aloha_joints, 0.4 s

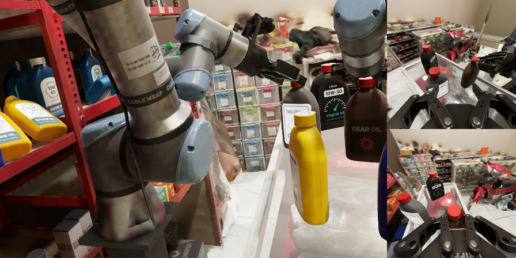R joints 4 -73 -137 -79 36 114, 330 -108 198, 82 -14 -55, -16 -99 0, 38. L joints -98 -73 -154 2 55 26, 328 56 215, 51 -65 -57, -77 -64 4, 88. Camera -555 -6 380, 89 35 -28, 32 -93 -16
[-1.703, -1.266, -2.687, 0.041, 0.954, 0.454, 1.00, 0.077, -1.279, -2.398, -1.383, 0.625, 1.985, 0.43]

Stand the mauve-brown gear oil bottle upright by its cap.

[-1.705, -1.268, -2.687, 0.043, 0.953, 0.452, 1.00, 0.077, -1.279, -2.398, -1.383, 0.625, 1.985, 0.87]
